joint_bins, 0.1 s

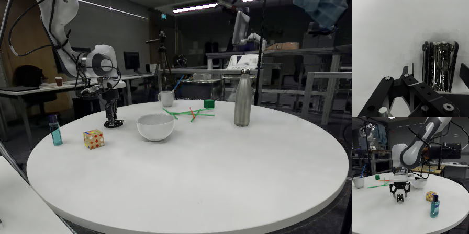R joints 13 32 8 -116 -6 148 70, 562 207 23, -2 0 -100, 71 70 -1, 69. Camera 65 -584 300, 74 61 -28, 63 -78 -3

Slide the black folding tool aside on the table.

128 128 128 128 128 128 128 203
